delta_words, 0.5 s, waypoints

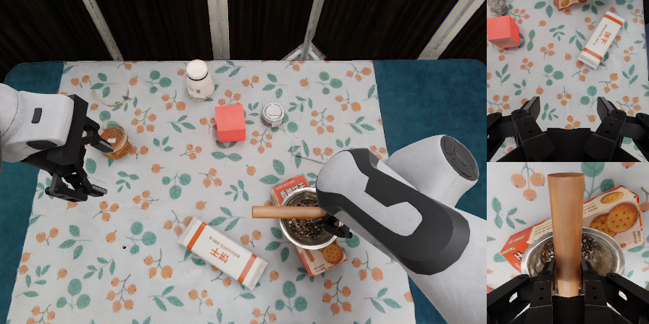R 169 730 164, -36 93 -2, -1 -2 -100, 25. L -242 576 206, 34 94 0, -1 0 -100, 70. Camera 844, 1 93 36, 100 -1 0

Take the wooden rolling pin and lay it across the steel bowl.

R down 7 near 4 tipaway 1 tipleft 1 open 20 L left 2 down 2 tipaway 0 close 1
